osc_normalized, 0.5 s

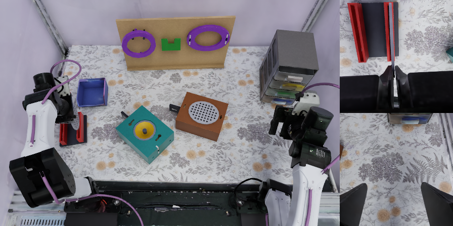R 228 -360 202, 82 -11 -56, -13 -99 -1, 79. L 274 398 145, 43 8 -90, 19 -98 0, 3. Camera -173 12 972, 50 2 -87, 1 -100 -2

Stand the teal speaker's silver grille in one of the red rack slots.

[0.000, 0.000, 0.000, 0.000, 0.000, 0.000, -0.82, -0.022, 0.021, -0.037, 0.008, -0.001, -0.028, 1.00]
